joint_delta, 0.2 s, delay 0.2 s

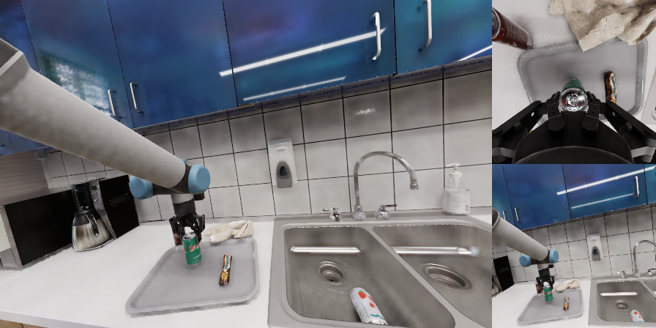R joints -188 -77 110 -123 -90 -9, 540 58 117, 0 0 -100, 2 -100 0, 54. Camera 47 -309 429, 97 22 -11, 20 -97 -14

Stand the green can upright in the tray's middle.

R463488532480499473460
